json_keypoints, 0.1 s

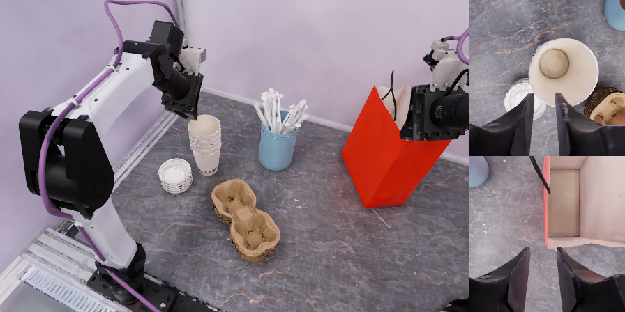R 452 -148 304, 66 36 -66, 48 -88 1, 30. L 386 348 226, 60 -4 -80, 4 -100 8, 23. Camera -119 -2 733, 61 27 -74, 41 -91 0
{"right": {"points": [372.2, -191.2, 382.6, 439.8, -126.2, 303.6, 464.0, -170.6, 304.0]}, "left": {"points": [314.5, 353.1, 322.2, 387.2, 327.2, 227.9, 385.6, 369.8, 224.7]}}

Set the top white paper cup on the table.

{"right": {"points": [379.4, -193.5, 383.9, 446.2, -127.2, 305.4, 470.7, -170.7, 305.4]}, "left": {"points": [321.3, 360.1, 321.9, 393.8, 337.4, 226.7, 392.6, 379.0, 225.0]}}
